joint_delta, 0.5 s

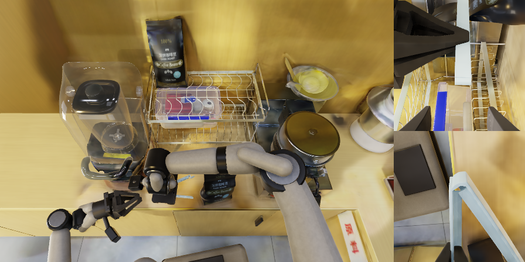R joints -97 3 -80 -88 102 75 4, 364 114 155, -1 0 -100, 96 -27 -1, 1. L joints 16 60 23 -110 -38 -88 8, 372 216 153, 13 -99 1, 0 -1 -100, 36. Torso joints 453. Base. Camera 115 68 916, 53 -10 -84, -18 -98 1

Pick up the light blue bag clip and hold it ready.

R460497475509491470451499 L500499485482500524490501 B500500500
